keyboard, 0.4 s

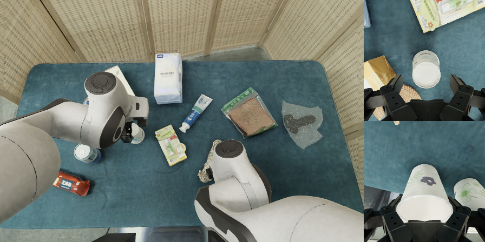R 184 816 -28, 18 88 -44, 92 0 39, 70. L -178 765 246, 0 100 0, 5 0 -100, 76. Camera 876, 1 94 33, 100 -2 0

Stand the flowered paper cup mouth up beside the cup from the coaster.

R> z10 L> d1 f11 s1 x1
